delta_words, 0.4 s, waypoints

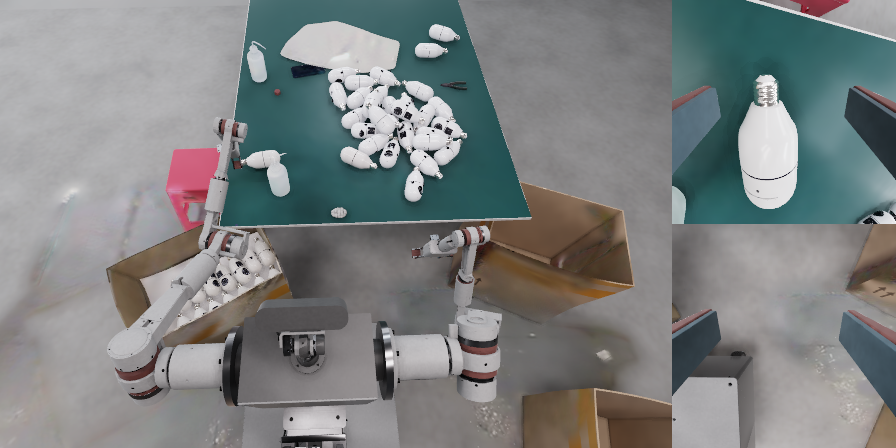R 333 1206 524, -3 97 25, 100 2 3, 77. L -373 1101 902, -7 92 39, -17 -40 90, 78. Camera 1188, 0 88 48, 100 0 0

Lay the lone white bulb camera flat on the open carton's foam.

L right 4 down 24 near 5 tipaway 0 close 31
